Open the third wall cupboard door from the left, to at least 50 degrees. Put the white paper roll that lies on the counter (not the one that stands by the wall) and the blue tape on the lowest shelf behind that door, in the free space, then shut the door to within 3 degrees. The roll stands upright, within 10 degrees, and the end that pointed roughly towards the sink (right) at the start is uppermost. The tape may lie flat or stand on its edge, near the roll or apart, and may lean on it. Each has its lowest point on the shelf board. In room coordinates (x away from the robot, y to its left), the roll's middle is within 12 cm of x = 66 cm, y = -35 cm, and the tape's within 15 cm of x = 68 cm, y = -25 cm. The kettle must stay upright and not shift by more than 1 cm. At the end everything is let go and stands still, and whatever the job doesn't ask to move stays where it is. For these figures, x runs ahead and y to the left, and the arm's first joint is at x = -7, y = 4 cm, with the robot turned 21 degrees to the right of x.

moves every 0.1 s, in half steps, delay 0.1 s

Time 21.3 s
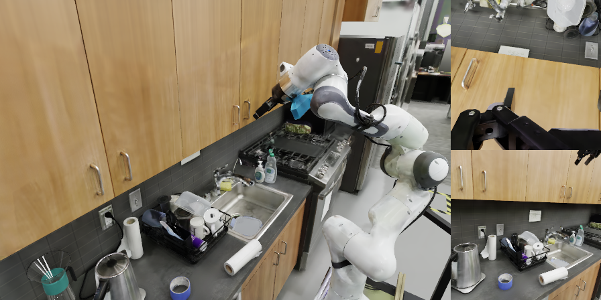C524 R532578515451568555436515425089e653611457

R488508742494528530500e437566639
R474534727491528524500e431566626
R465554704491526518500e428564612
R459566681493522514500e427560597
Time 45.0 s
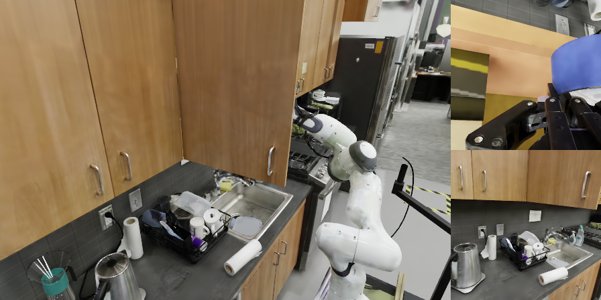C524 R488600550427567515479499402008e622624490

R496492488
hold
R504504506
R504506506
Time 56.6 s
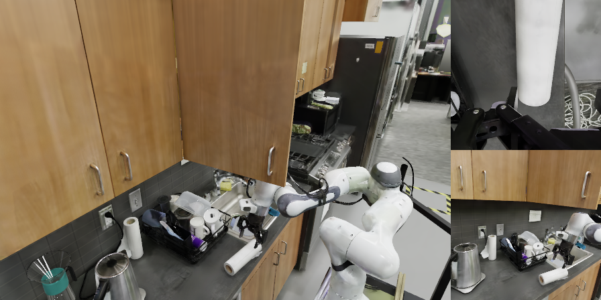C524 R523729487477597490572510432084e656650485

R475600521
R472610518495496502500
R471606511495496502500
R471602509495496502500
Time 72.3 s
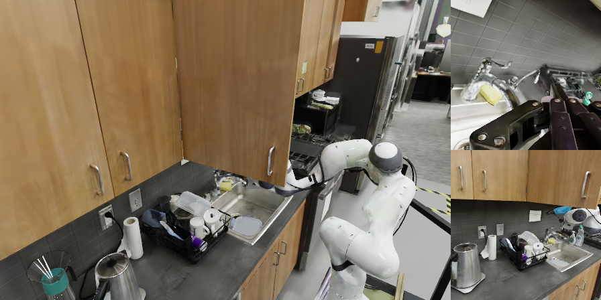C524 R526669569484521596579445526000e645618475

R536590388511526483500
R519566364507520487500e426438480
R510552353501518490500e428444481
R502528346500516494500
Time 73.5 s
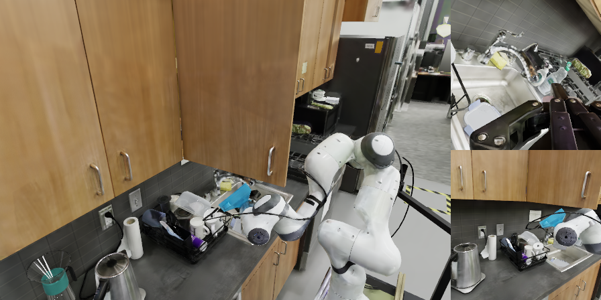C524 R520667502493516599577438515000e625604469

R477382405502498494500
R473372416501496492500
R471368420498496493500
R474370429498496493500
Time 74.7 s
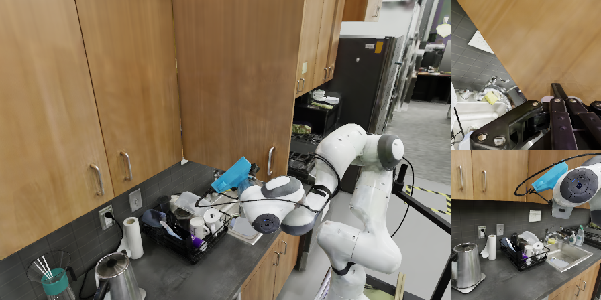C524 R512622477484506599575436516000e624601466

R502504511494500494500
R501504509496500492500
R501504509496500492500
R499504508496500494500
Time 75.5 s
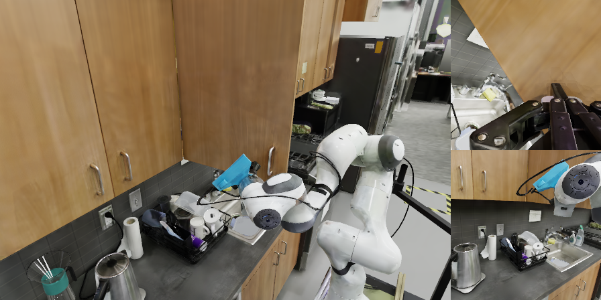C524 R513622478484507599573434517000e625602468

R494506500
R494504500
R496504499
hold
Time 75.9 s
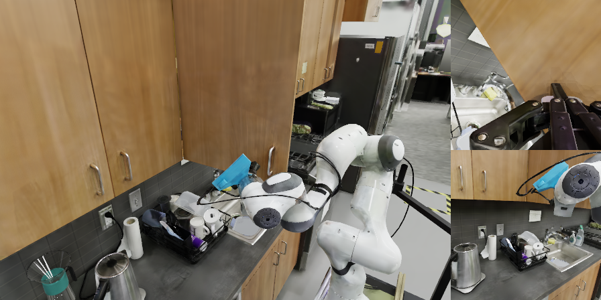C524 R513623479484508598573434517000e625602468

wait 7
R504498508
R508498518
R513500528
R520498539
R531498562497502501500
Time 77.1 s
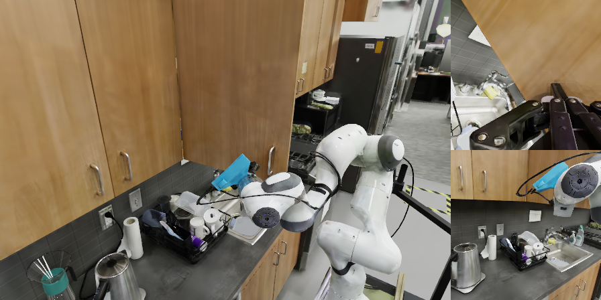C524 R513623479485509598573434517000e626603468

R542498585496502501500
R551498612494500500500
R557498631492500499500
R556500641492498499500
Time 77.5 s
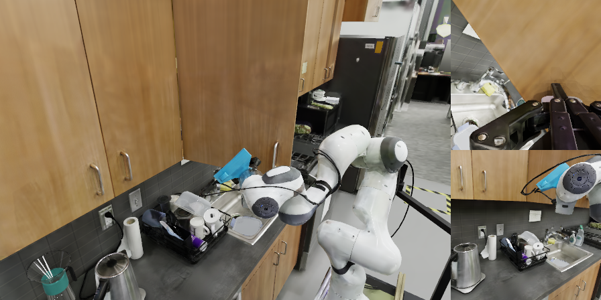C524 R516623491488513598573435518000e633607470

R552502644492498499500
R542502643492496499500
R534502637492496499500
R518500634494494500500e559560513
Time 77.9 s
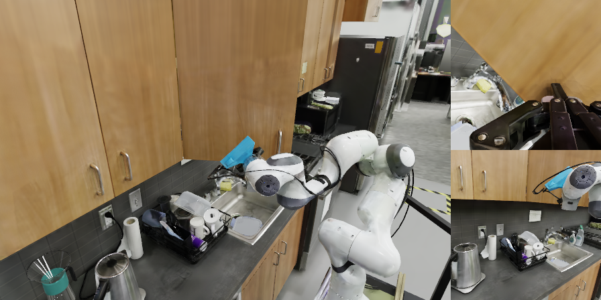C524 R522624512489519598573435521000e644616473

R507496634494494498500e543548511
R494492634494492498500
R486492633494492498500
R476490632492492497500
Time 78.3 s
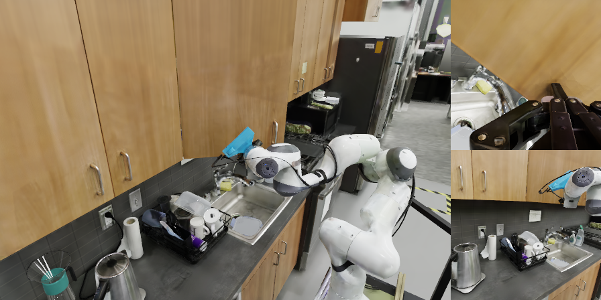C524 R521625530486524596573437526000e648621475

R468490631493492495500
R455488626493490495500
R441488623495488496500
R428488619495486496500
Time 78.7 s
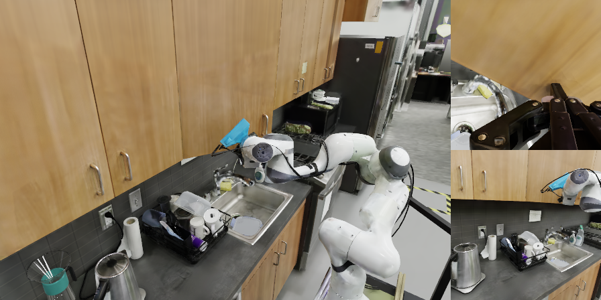C524 R516625548483530594571438532000e644623479

R420488616495486496500e431510545
R417486606495486496500e426506541
R416484597498488495500
R430482577501490496500
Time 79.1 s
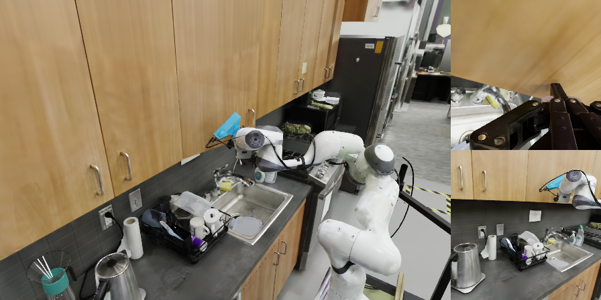C524 R505626564477536591569440541000e636625486

R441480558502492494500
R455478541504492495500
R467478533506494496500
R479480522506496496500
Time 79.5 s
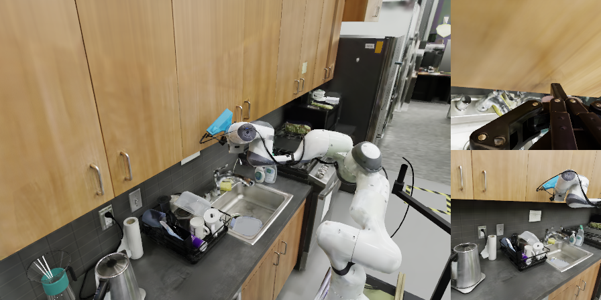C524 R497626571475538589567441545000e629626489

R488482515508496496500
R495482509508498496500
R498482506508498496500e501486492
R499484504508498496500
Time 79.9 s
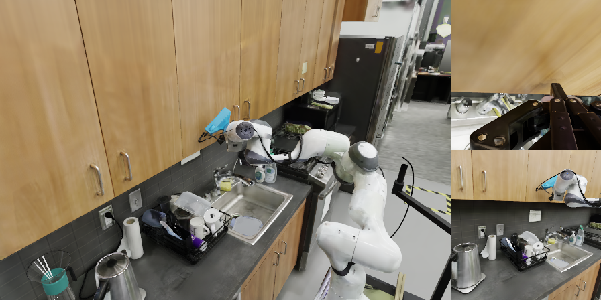C524 R496626572474538589567441545000e627626490

R499484504508498496500
R501486503507498498500
R503490503
R505494504
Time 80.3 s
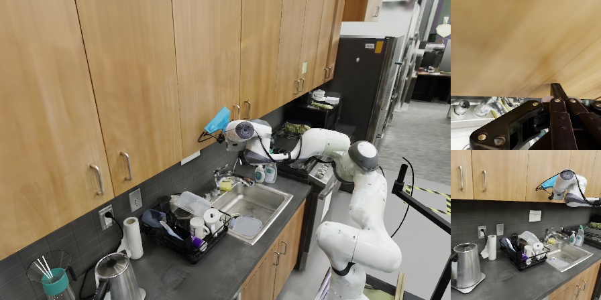C524 R495624572474537589566439544000e626625489

R505496504
R504500501
hold
R501504498
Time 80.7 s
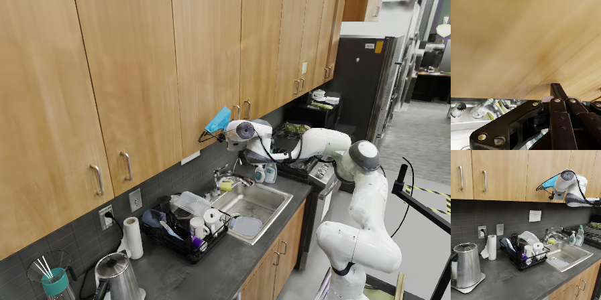C524 R496623573474535590566438544000e627625489

R499504496
R499504496
R499504496
R501504496
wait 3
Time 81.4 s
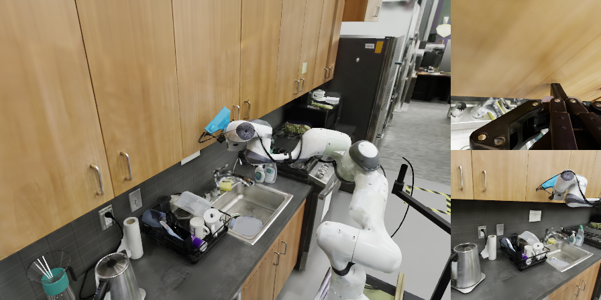C524 R496624573474535590565438544000e628625489

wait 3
R512498490
R526498482
R557498459
R585498441
R600502429497502501540e602498452
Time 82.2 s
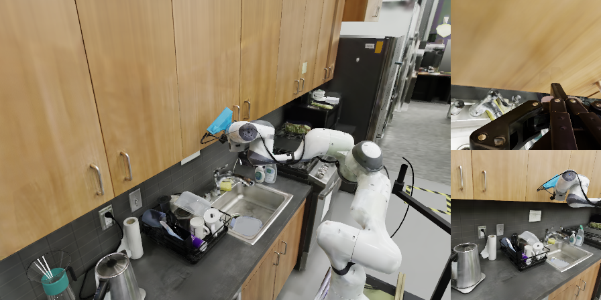C524 R501623570474534590565437542000e633624486

R604508425494502500540e606504447
R587514436494502500540
R566514445491500501540
R539516463491500501540
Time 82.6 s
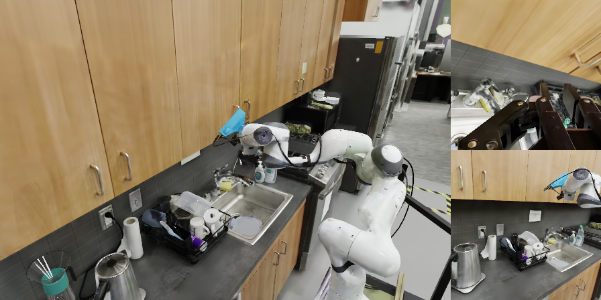C524 R514622561474532591565436541032e644624480

R520516475491500501540
R507516486491500501540
R504514489491500501536
R505512493491502501526
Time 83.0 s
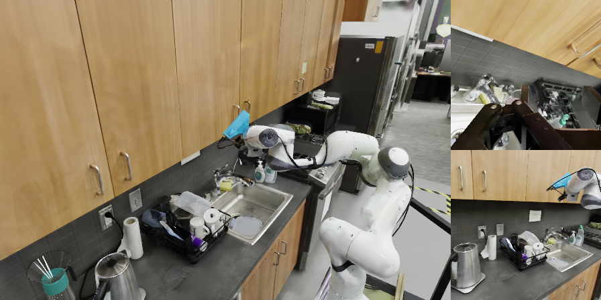C524 R516622559474532591565437542072e648624478

R505510493491502501516
R505508493491500501506
R500506494494500500500
R497504497
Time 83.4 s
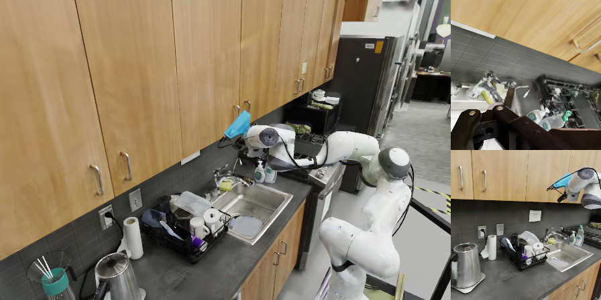C524 R517623558474535590566439543088e648625478

R496502499
R496500501
hold
hold
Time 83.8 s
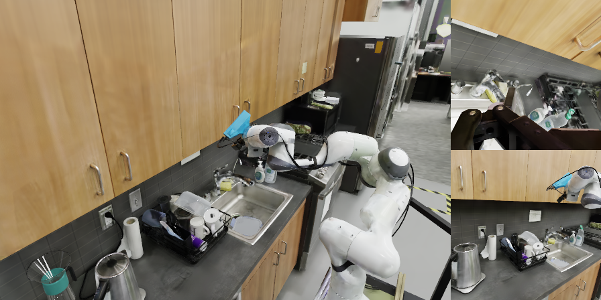C524 R516624558474536590566439544088e648626479

R501498504
R501498504
R501498504
R501498504
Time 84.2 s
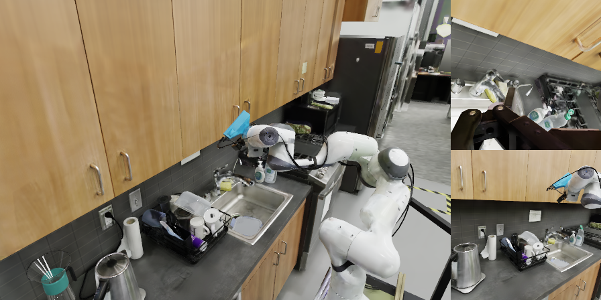C524 R516624558474536590565438544088e648626479

hold
hold
hold
hold
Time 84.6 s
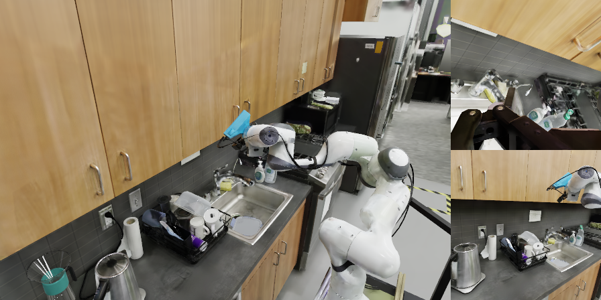C524 R517624558474536590566438544088e648626479

hold
hold
hold
hold
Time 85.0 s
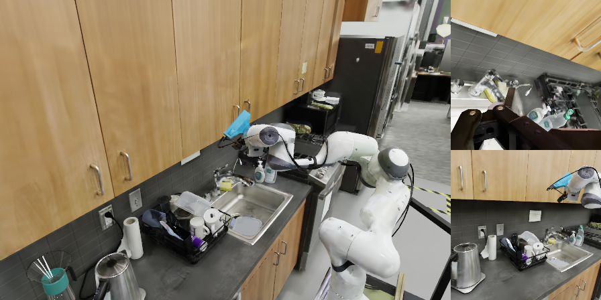C524 R517624558474536590566438544088e648626479

hold
hold
hold
hold
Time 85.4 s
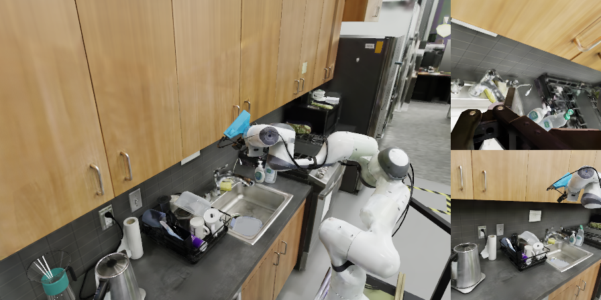C524 R517624558474536590565438544088e648626479

hold
hold
hold
hold
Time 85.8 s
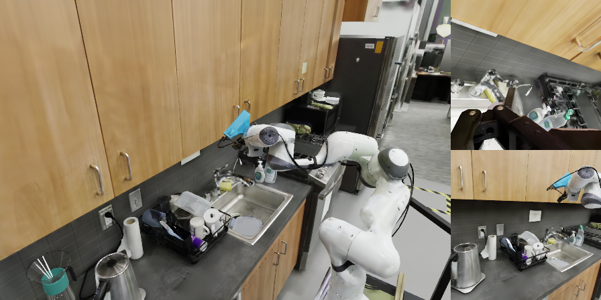C524 R517624558474536590565438544088e648626479

done
